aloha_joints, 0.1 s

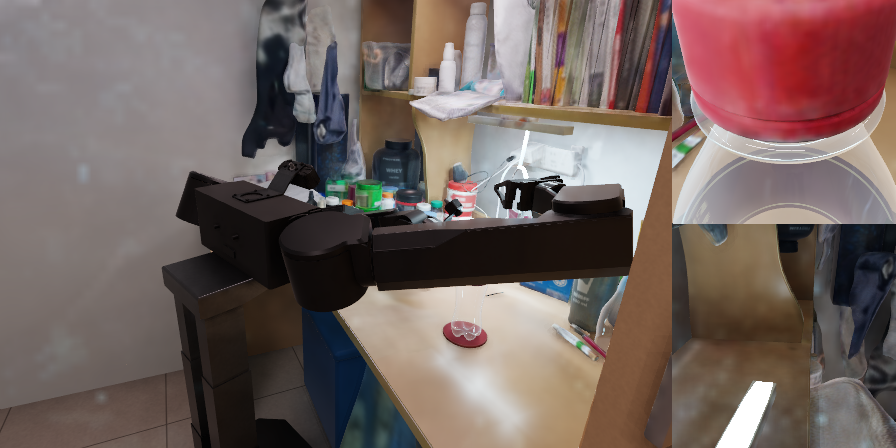R joints -104 49 110 -66 85 -48 6, 695 -208 290, 45 89 -4, -89 45 -2, 90. L joints 64 -2 -71 96 65 -2 -35, 467 -253 173, 5 -96 -27, -100 -4 -1, 65. Torso joints 160. Base. Camera -251 -631 540, 62 70 -34, 75 -66 0
[1.123, -0.027, -1.234, 1.677, 1.132, -0.031, -0.615, 0.65, -1.809, 0.861, 1.915, -1.149, 1.489, -0.845, 0.109, 0.90, 0.160, 0.000, 0.000, 0.000]

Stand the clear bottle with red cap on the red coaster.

[1.123, -0.027, -1.245, 1.666, 1.132, -0.031, -0.624, 0.89, -1.809, 0.861, 1.915, -1.149, 1.489, -0.845, 0.109, 0.91, 0.160, 0.000, 0.000, 0.000]
